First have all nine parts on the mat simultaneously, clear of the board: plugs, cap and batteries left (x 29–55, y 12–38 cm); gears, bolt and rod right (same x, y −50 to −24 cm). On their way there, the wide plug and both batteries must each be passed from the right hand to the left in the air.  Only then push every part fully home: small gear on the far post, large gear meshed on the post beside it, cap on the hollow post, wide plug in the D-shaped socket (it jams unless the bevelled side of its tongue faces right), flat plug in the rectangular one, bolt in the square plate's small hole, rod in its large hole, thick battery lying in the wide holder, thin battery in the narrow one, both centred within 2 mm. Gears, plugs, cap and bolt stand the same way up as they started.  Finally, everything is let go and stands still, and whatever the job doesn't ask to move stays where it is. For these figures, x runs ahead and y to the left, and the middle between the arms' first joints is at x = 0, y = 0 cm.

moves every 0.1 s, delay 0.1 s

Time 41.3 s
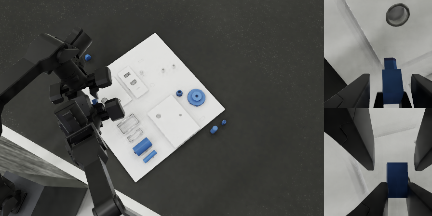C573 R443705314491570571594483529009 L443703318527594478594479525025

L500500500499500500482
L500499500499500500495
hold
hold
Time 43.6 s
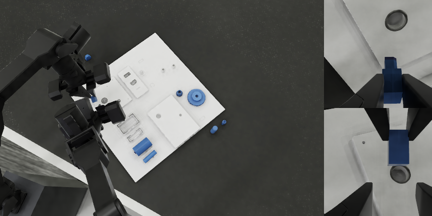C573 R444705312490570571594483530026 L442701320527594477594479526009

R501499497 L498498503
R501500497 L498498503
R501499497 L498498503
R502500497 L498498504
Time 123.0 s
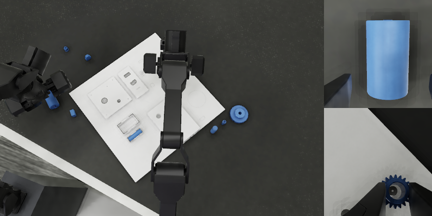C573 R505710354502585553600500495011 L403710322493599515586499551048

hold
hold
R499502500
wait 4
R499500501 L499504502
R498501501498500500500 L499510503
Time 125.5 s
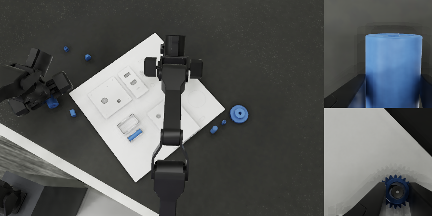C573 R505718355503585552600500495011 L402716323492599514586499552030

L500494500
L500495500
L500495501
L500494501
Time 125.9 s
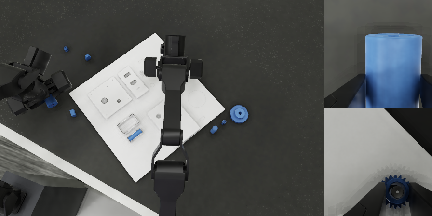C573 R505718355503585552600500495011 L402714323492599514586499552030

L500495500
L500495500
L500496501
L501496500
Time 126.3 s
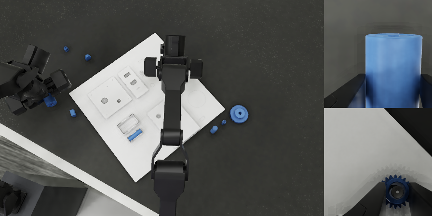C573 R505718355503585552600500495011 L402712323492599514586499552030

L501495500
L500495501
L500495501
L500495500
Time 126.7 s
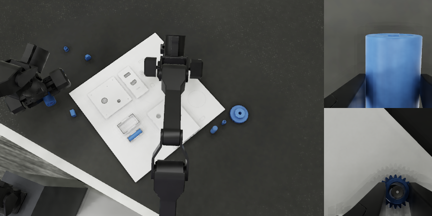C573 R505718355503585552600500495011 L402710323492599514586499552030

L500496500
hold
hold
hold
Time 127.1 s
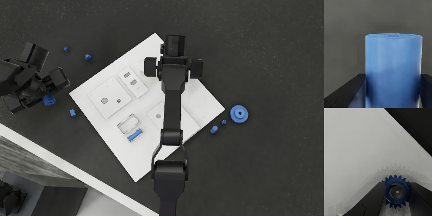C573 R505718355503585552600500495011 L402709323492599515586499552030

hold
L505499501500503500500
L520499502500512500500
L539499501499524500500
L558499498499535501500
L572499493500543500500
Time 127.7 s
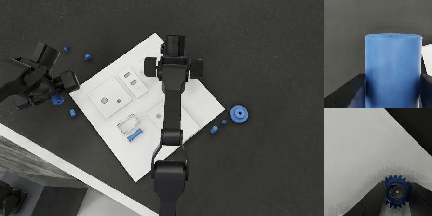C573 R505718355503585552600500495011 L416709324497599515597499525030

L580500485500548500500
L583500477500550500500
L582501468501549500500
L574501463501546500500
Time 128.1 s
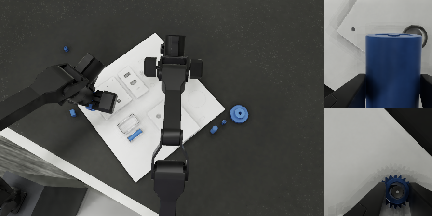C573 R505718355503585552600500495011 L449709315508599514591499458030

L562502462501540500500
L547501468501530500500
L528501480501518500500
L511501492500507500500
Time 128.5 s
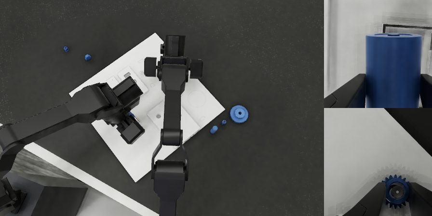C573 R505718355503585552600500495011 L467709304513599510565499424030

hold
hold
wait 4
R500499500500500500515 L500501500
R499497500500500500515
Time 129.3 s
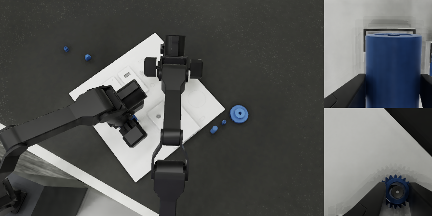C573 R506718355503585552600500495016 L469710303514599509563499422030

R500497500500500500510 L499504500
R500493502 L500506500
R500492503 L500508500
R500493502 L500506500
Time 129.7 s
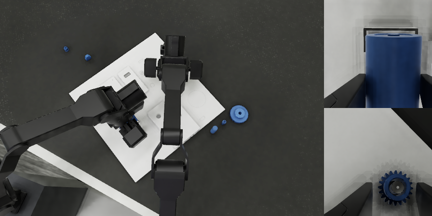C573 R505718354503586550600500495027 L468711303514599509563499422030

R500494501 L500506500
R500493501 L500505500
R500492502 L500505500
R500491502 L499505500
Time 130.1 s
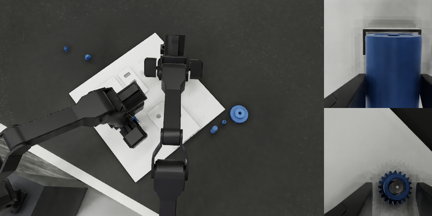C573 R505718354503586550600500495027 L468713303514599509563499422030

R500492501 L500504500
R500493501 L500503500
R500491502502500500521 L500503499
R500491502502500500521 L500504499
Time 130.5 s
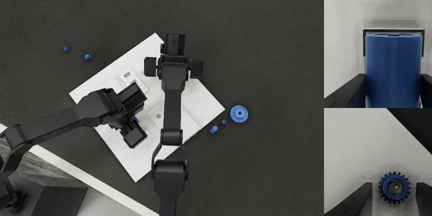C573 R505717354503586550600500495037 L468715303514599509563499422030

R500490502502500500511 L500504499
R500490502 L500504500
R500490501 L500504500
R500490501 L500504500
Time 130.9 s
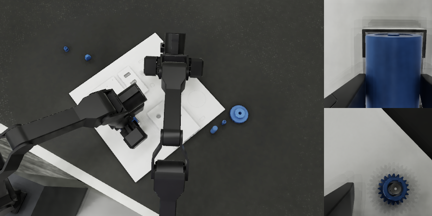C573 R505715354503586551600500495049 L468716303514599509563499422030

R500491501 L500504500
R500492502
R500493502
R500494502
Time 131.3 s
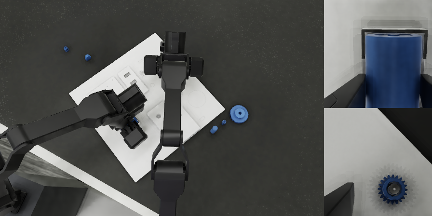C573 R505713354503586551600500495049 L468717303514599510563499422030

R500496501
R500496501
R500496501
R500496501
R500497501
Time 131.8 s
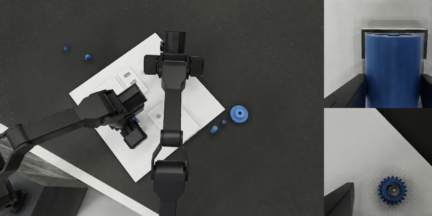C573 R505713355503586552600500495049 L468717303514599510563499422030

hold
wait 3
R504500499
R514499495500503500500
R528498489500505500500
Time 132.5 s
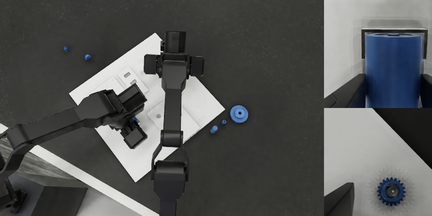C573 R506712354503586552600500495049 L468717303514599510563499422030

R540496483500508500500
R549496476500510500500
R555497469500511500500
R557498462500512500500
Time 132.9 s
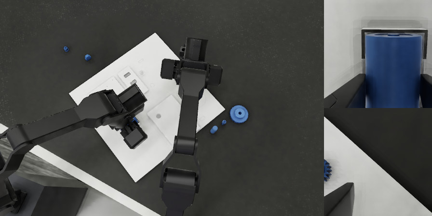C573 R526711345510586551598500481049 L468717303514599510563499422030

R555499456500512500500
R551500452500513500500
R546501450501513500500
R540502450501512500500
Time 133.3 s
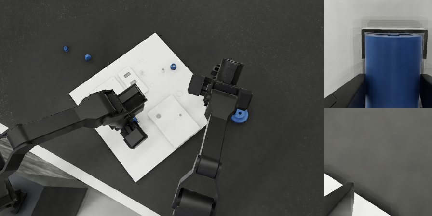C573 R545710329518586548594500466049 L468717303514599510563499422030

R532503453500510500500
R524503460500508500500
R516503470500506500500
R509502482500504500500
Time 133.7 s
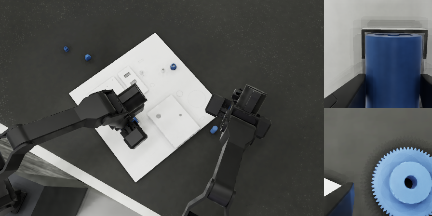C573 R557711311524586546588500453049 L468717303514599510563499422030

R503500493
hold
hold
hold
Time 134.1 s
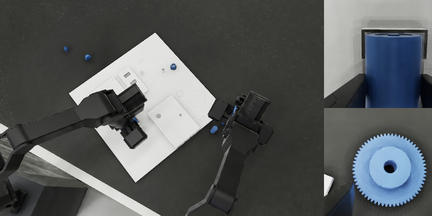C573 R558712308525586545587500451049 L468717303514599510563499422030

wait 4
R502505503 L500500500500500500516
R504509505 L500499500500500500516
R504511507 L500498500500500501510
R503511507 L500496500
R503511507 L500493500
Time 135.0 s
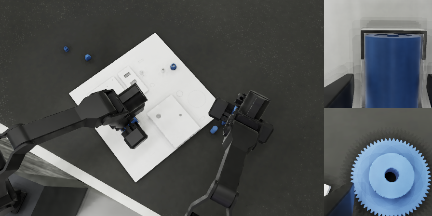C573 R560715310525586545587500451049 L468717302513599509563499422044

R504511506 L500491500
R502507504 L500493500
R501505503 L500493499
R501504502 L500492500
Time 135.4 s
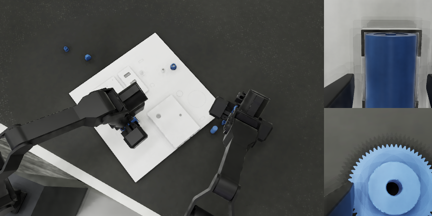C573 R561718312525586545587500451049 L468714302513599509563499422044

R501502501501500500474 L500489500501500499484
R500501501501500500474 L500490500501500499484
R500500500500500500489 L500491500500500500495
R499501500499499500494 L500493500500500500506
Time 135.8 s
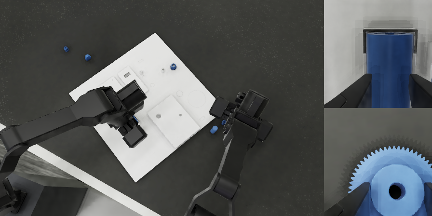C573 R561719312526585546587500451029 L469711303514599510563499422026

R500501500500499500494 L500496500
R500500500500500500494
R500498500500500500504
R500495500
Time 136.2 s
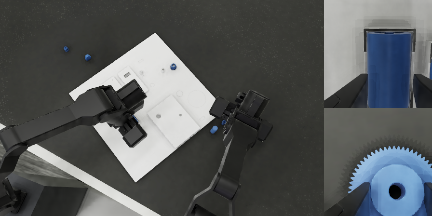C573 R561719312525585546587500452029 L469710303514599510563499422028

R500494500
R500494500
R500494501
R500495500
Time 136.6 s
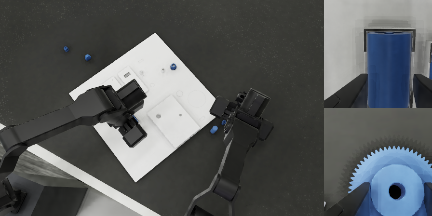C573 R561717312525585546587500452029 L469709303514599510563499422028

R500495499
R499496500
R500495500
R500495500
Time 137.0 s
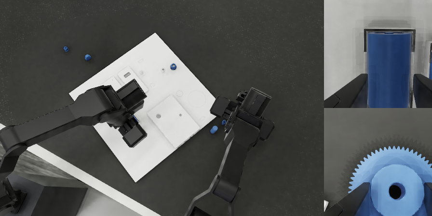C573 R561715312525585546587500452029 L469709303514599510563499422028

R500495500
R500495500
R500495500
R500494500
